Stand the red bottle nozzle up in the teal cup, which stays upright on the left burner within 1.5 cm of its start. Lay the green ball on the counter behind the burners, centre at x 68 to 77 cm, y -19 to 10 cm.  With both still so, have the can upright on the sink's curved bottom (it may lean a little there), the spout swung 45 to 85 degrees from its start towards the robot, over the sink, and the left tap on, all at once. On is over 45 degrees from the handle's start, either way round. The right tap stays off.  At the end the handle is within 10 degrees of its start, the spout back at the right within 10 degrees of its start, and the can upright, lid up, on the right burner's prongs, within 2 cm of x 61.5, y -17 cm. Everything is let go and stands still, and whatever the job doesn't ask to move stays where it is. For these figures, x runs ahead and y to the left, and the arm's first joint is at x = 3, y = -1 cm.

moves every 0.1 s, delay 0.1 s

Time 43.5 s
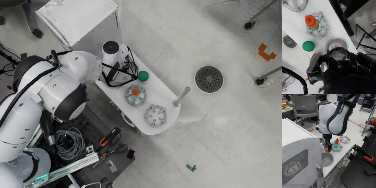C577 R464818350498600497401497485065e434661290

R496546525503490498490
R497548525503490498490
R496552525504489498490
R498546523504491498490
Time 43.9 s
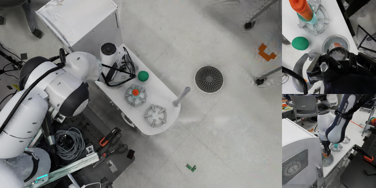C577 R461828353498600497403497477065e433671293

R498547520504491498490
R500545519504491498490
R502540518504491498490
R503537517504493498490
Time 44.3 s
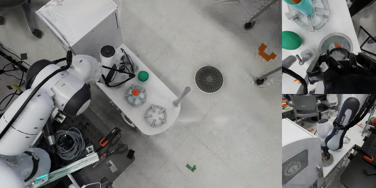C577 R459839355498600496405497470065e433681295

R503533515504495498490
R503526514504497498490
R503524514504497498490
R503521513504497498490
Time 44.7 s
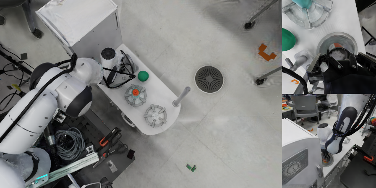C577 R459845355498600497405497469065e432688295

R503520513504497498490
R503520512503498498490
R501514510503498498490
R500509507503498498490
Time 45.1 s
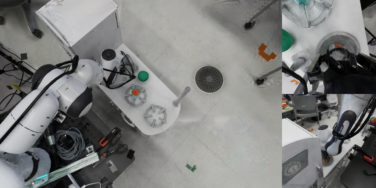C577 R459848355498600497405497468065e432690295

R500506507503498498516
R501506508503498498516
R501506508503498498516
R501506508503498498510
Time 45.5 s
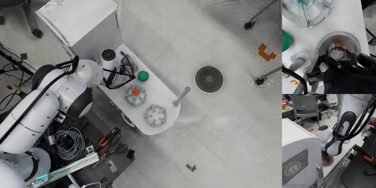C577 R459848355498600497405497468079e432691295

R501506508503498498500
R501506508503498498500
R500506506503498498500
R500506505502499499500
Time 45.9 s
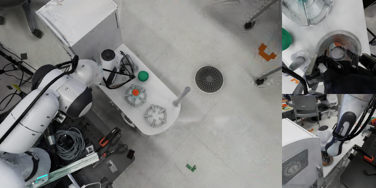C577 R459848356499600499406499467081e431691295

R501505503
R502503502
R503501502
R502500501
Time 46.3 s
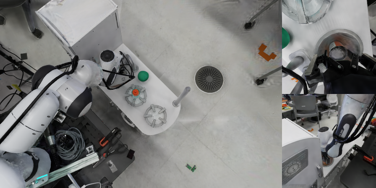C577 R459850357500600500406500467081e431693295

hold
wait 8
R495481494
R492463489
R491459490
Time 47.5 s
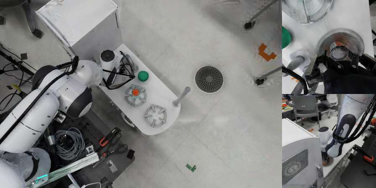C577 R459848357500600500406500467081e431691295

R492459491
R495468502
R497479512
R496483514501507502500
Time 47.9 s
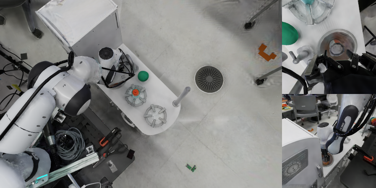C577 R459840359500600501406501466081e432684296

R495484513502514505500
R497484511503521508489
R499484510504525510489
R500484509505526511485
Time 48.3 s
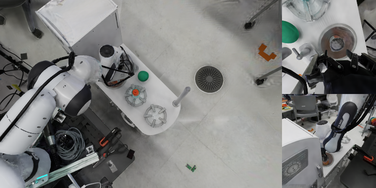C577 R458838363496600505402497479069e433683294

R500484509505527512494
R499484510505528512489
R498485511505528512494
R497485511506528512487
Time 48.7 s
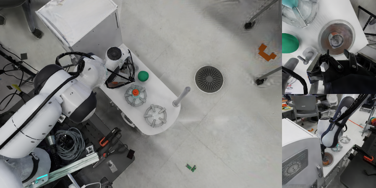C577 R460835365488598513401487504058e438683290

R496486512506528511492
R496487511506528511487
R495488511506528511494
R495489510507528511489
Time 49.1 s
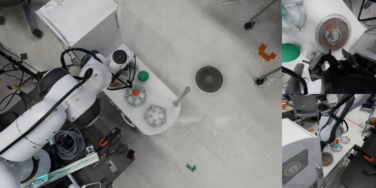C577 R461831369483596523407477527043e442683286

R495489510507528511494
R496489510507528512487
R496489510507528512493
R497489510507528512488
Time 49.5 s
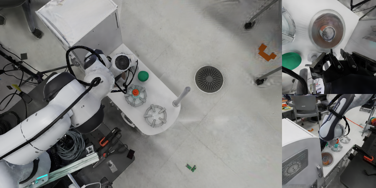C577 R462829372481592535419465548030e446684282

R497489510506528511494
R496489510506528511492
R496489510506528511500
R495489511506527512500
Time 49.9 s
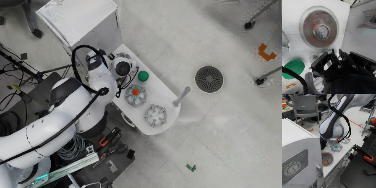C577 R463826375483587546438454564022e449686278

R496489510506527512500
R497489510506527512500
R497489509506528512500
R497490510506527512500
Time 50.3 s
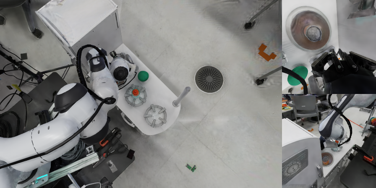C577 R464823378487582556461444573022e451689274

R496491510506527512500
R496493508505522510500
R495495506504518508500
R494497503502512506500
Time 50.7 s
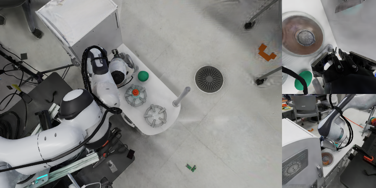C577 R465821381493578563482437576022e453693270

R493498501501508504500
R494497501500505503500
R494497501500504503500
R494496501499503503500
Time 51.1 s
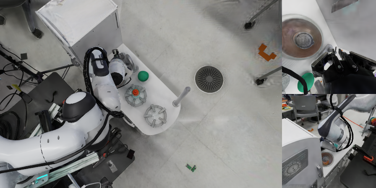C577 R465822381495577564486436576022e453695269

R494496501499503502500
R494497500
R495498500
R497498499
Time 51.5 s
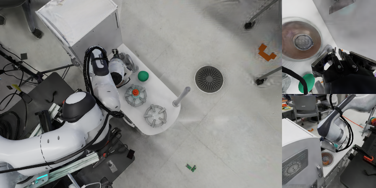C577 R464821381495577564490436576022e453695269

hold
hold
hold
hold
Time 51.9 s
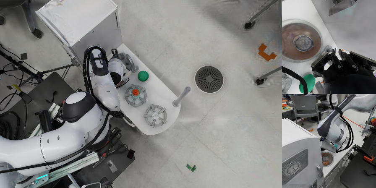C577 R464821382495577564490436576022e453695270

hold
hold
R500502498
R500502498
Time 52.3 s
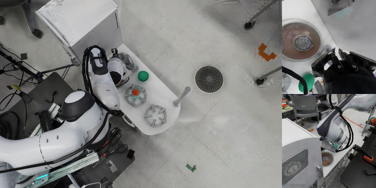C577 R464820382495577563489436576022e453694270

hold
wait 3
R500510510
R501520519
R501525523
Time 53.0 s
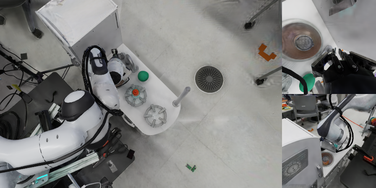C577 R463821382495578563489437577022e452695272

R500528525
R500527521
R501526517
R502519509
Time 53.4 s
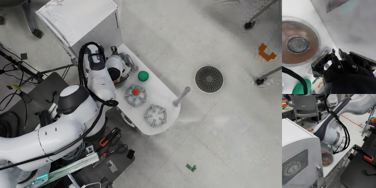C577 R462826388495578562488438577022e448698276

R502512502
R502510493501498499500
R503510487500496497500
R504510486499493494500
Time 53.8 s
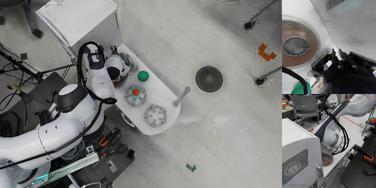C577 R462827388496578562487438577022e447699277

R504509486499490492500
R504505486498486489500
R504502486497483487500
R503502488498486489500
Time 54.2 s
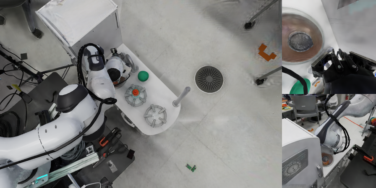C577 R464829384496580560475441577022e447699277

R504502490497485489500
R504503491497483488500
R502504492497486490500
R502504493497485490500
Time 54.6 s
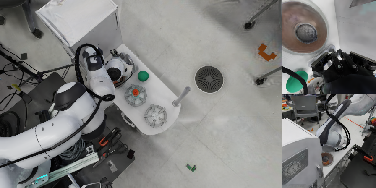C577 R466828383498582557459447575022e447696279

R502504492496483490500
R502504493497484491500
R501504493497486493500
R500505493498490496500
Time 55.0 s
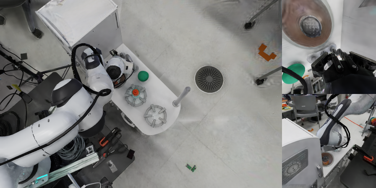C577 R467828382500584555447453571022e446694281

R498506493498492498500
R496507494499494499500
R496507494499495499500
R495507495499495500500
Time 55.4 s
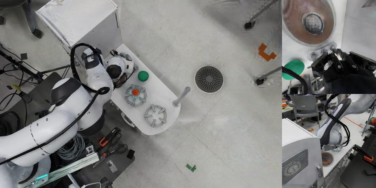C577 R468827382500584554444455570022e446693281

R495507495499495500500
R495507495499496500500
R497506496
R498504497
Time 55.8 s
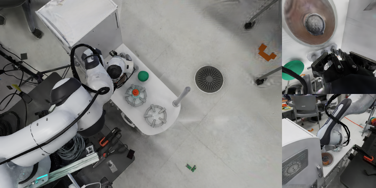C577 R467829381498585553441456568023e446693281

R499502499
hold
hold
hold
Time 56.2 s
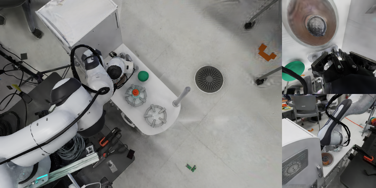C577 R467829380498585553440456568023e446693281

hold
hold
R500500502
R500500502
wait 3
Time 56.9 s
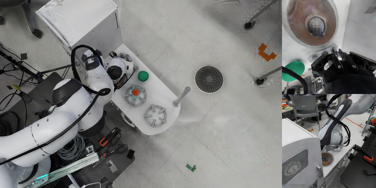C577 R467829380497585553441456568023e446693280

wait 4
R498491496500501500508
R495481491501502501508
R495470483500501500513
R495461473499499499507
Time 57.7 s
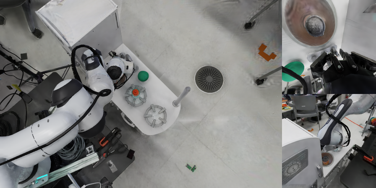C577 R466827380498584555442454568032e447691279

R495457462498491495514
R494455454497485491509
R495458447496480489516
R496462443495479487509
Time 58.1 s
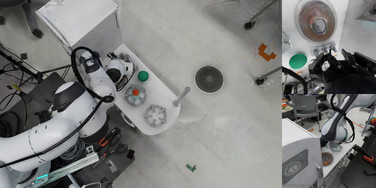C577 R467818373498584555432459560049e452682273

R501466441495478486516
R506470440495477485508
R517476444495477485508
R526481449495477485500
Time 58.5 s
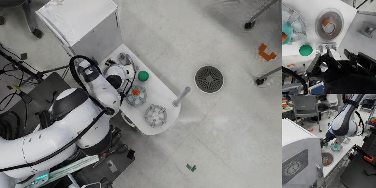C577 R469810360498585553415471543065e456673265

R534490463494479486500
R538499476494480488500
R534502487495483490500
R533504497495485491500
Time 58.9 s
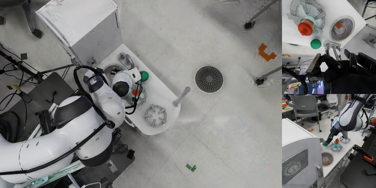C577 R480809352499587550405484526066e458669259

R532506502496486491500
R525511508497488492500
R518516513497491494500
R511522521497495496500
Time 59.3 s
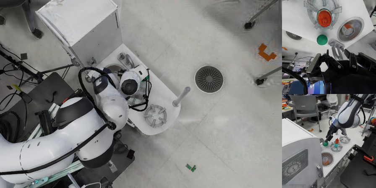C577 R488810354500587549401492514066e458672259

R506526527498497498500
R504524528498498498500e491528525
R503522526
R502513513
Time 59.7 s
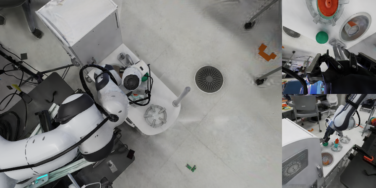C577 R488815361499587549401494510066e457677263

R501504502
R489497493497504502493
R478492488496506503493
R475492488495507505488
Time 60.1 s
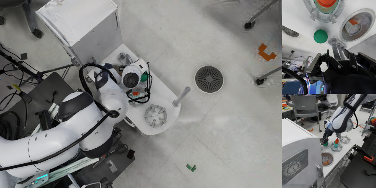C577 R486817363499587548401492511059e456680265

R477491488495508505494
R480490487494511507482
R481490486492514508487
R480492488491515509486
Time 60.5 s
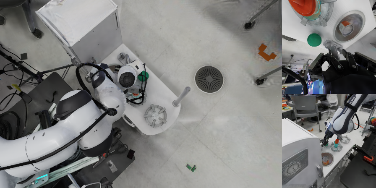C577 R480817361496588547403485518040e455677267

R479493491491515508500
R479493494491514508500
R480493495491512507500
R484493495492510506500
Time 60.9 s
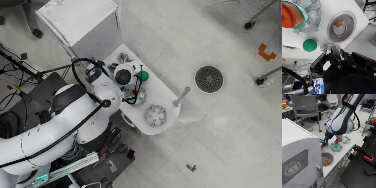C577 R474817362494590543407479531036e453674271

R487493494492509505500
R490493493493508504500
R492494493493507503500
R492494494493507503500
